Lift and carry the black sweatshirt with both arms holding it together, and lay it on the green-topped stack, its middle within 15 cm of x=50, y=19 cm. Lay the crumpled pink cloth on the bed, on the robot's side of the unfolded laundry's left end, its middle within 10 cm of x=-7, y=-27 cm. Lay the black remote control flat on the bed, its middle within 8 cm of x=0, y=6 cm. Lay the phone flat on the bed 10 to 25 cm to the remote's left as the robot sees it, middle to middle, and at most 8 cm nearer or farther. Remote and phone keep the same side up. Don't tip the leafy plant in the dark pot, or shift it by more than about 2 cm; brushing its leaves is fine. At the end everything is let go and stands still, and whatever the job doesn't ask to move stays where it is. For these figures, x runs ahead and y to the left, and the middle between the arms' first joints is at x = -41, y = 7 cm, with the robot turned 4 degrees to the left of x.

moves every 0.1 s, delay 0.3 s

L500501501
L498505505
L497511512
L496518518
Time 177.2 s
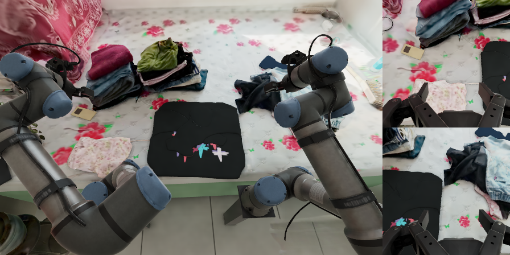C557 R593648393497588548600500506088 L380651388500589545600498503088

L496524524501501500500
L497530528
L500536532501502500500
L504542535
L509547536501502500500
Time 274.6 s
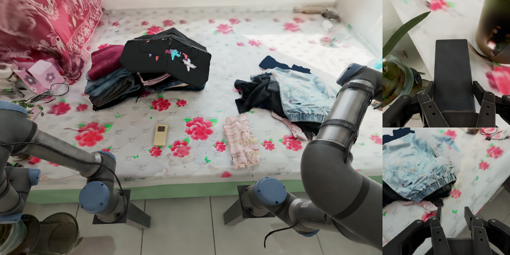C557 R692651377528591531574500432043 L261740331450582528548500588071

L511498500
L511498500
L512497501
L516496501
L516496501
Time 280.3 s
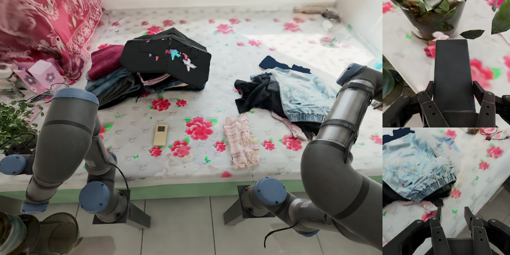C557 R692651377528591531574500432043 L303727348463584540572499570071

L532505555497508497490
L538506559497509498490
L544506560497510498490
L550506561497510498490
L557506561496510498490
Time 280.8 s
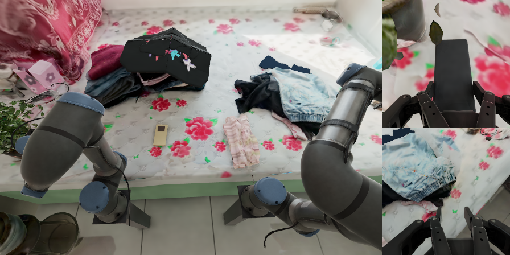C557 R692651377528591531574500432043 L317729371472587540579498561071

L564506561497510499490
L570506559497510500490
L577506555498510501490
L584506551498511501490
L590506546499511501490
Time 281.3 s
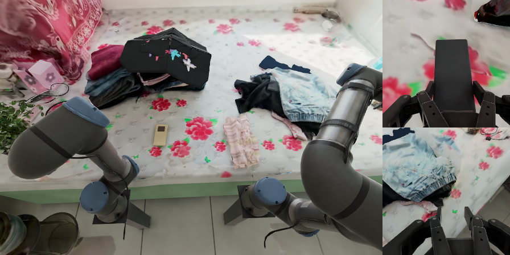C557 R692651377528591531574500432043 L348732401481590540589499546071

L595505540499511502490
L599505533500510503490
L602505525501510503490
L604505517502510502490
L604504509502510502490
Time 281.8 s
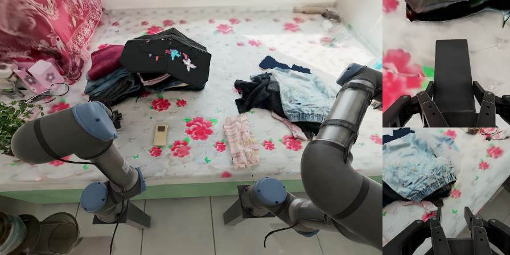C557 R692651377528591531574500432043 L392735418485590541595502530071

L603503502503510501490
L601503494504509501490
L598503487504509501490
L594503481504509501490
L587503477504508500490
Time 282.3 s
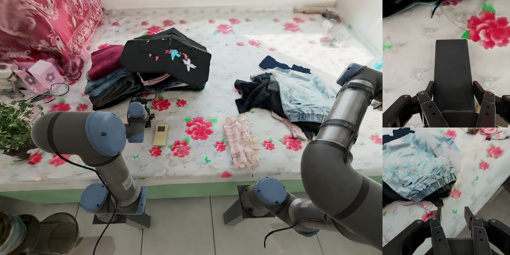C557 R692651377528591531574500432043 L434737418490588546599503516071

L580503473505508499490
L571502471505507499490
L564502470504507499490
L555501471503505499490
L546501474503504499490
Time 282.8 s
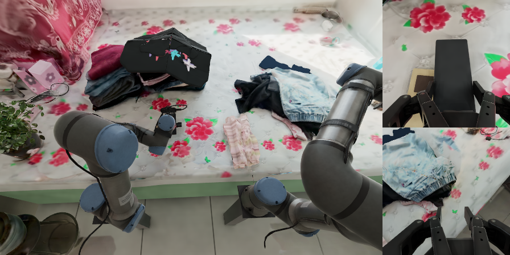C557 R692651377528591531574500432043 L476738404497584554600502502071

L536500478503503499490
L526501484502503499490
L515500491
L506500497
hold
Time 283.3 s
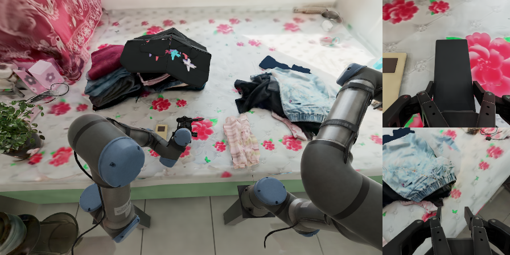C557 R692651377528591531574500432043 L493739393502582557600500496071

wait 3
L501503500
L501507500
L501508500
L500507500
L499507499
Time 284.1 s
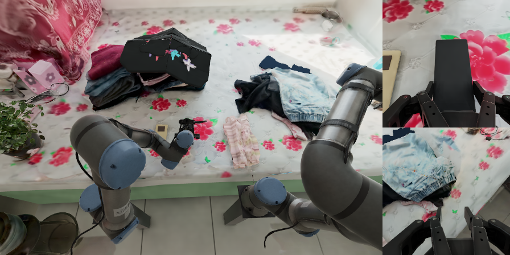C557 R692651377528591531574500432043 L494740393502582557600500496071

L499507499
L499506499
L500505500
L500505500
L500505500
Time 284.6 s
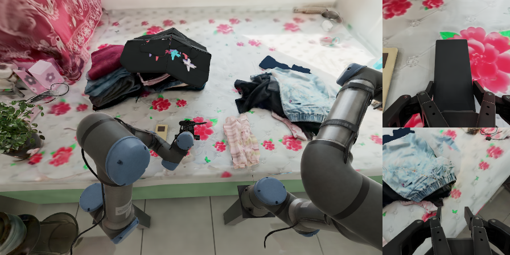C557 R692651377528591531574500432043 L494743393503582557600500496071

L500504500
L500503499
L499503499
L499503499
L499504500
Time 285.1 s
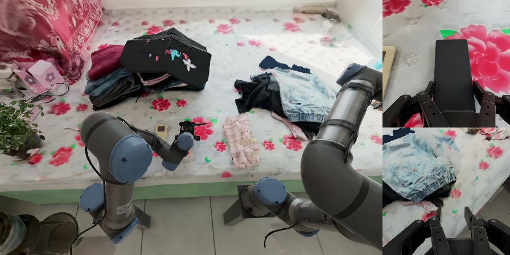C557 R692651377528591531574500432043 L494744393503582557600500496071

L500504500
L499504500
L500503500
L500503500
L499503499
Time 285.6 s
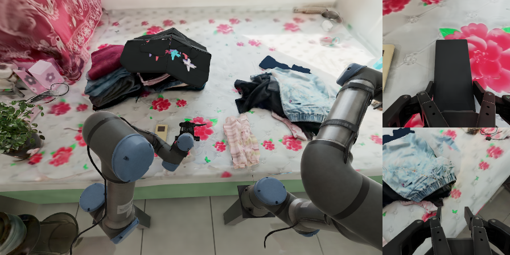C557 R692651377528591531574500432043 L494746393503582557600500496071

L500503500
L499503500
L500503500
hold
hold
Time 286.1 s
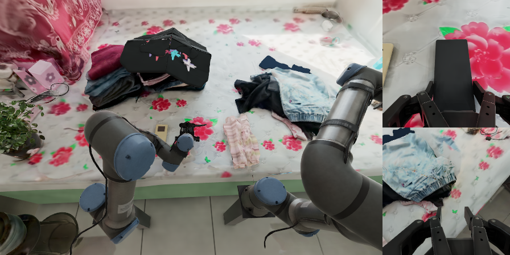C557 R692651377528591531574500432043 L494747393502582557600500496071

hold
hold
L500500500500500500517
L500500500500500500517
L500500500500500500517
L500500500500500500509
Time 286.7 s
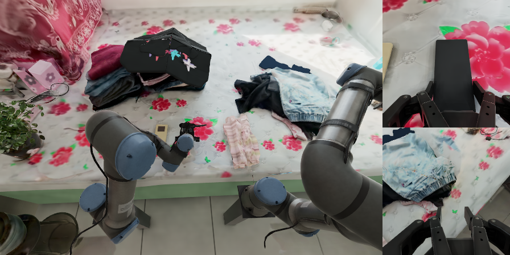C557 R692651377528591531574500432043 L494747393502582557600500496071

hold
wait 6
L500494500
L500488500
L500482500
L500482500
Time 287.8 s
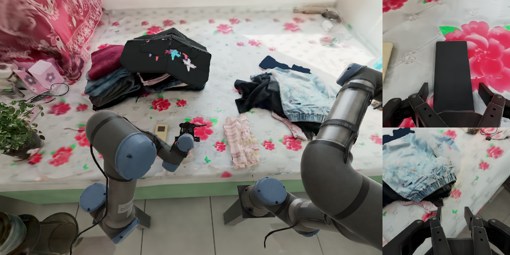C557 R692651377528591531574500432043 L494747393502582557600500496087

L500484500
L500490501
L500496501
hold
hold
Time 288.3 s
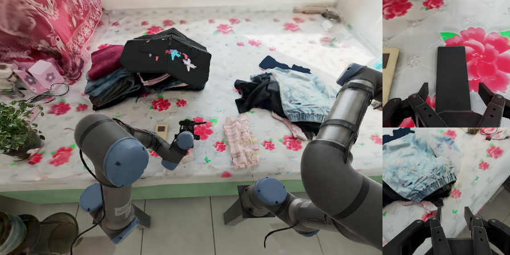C557 R692651377528591531574500432043 L494741393502582557600500496087

L500497500
L501489499498500500500
L501478498497500500500
L501466496495500500500
L499457493494500500500
L497449489493500500500
L494445484493500500500
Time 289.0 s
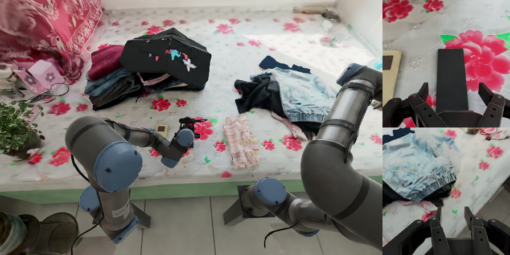C557 R692651377528591531574500432043 L494734392502584554600500496087

L491444479492500500500
L488445475492500499500
L486449473493500499500
L486457474494500499500
L489467478496500500500
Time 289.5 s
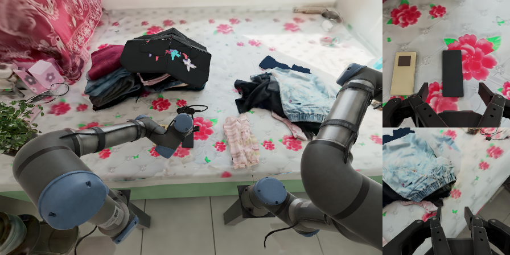C557 R692651377528591531574500432043 L491710384501590543600501496087

L493479486
L497490493
L499497499
hold
hold
